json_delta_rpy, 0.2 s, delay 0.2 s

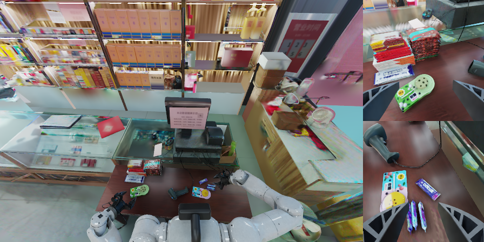R 387 -221 120, 22 63 -75, 94 -34 -1, 42. L 249 412 216, 75 -31 -59, -37 -93 1, 90. Camera -67 49 1290, 70 0 -72, 0 -100 0

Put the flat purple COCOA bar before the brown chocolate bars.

{"right": {"position": {"x": 8.7, "y": 19.9, "z": -16.8}, "rotation": {"roll": -2.2, "pitch": 0.1, "yaw": 12.8}, "grip": 0.46}}
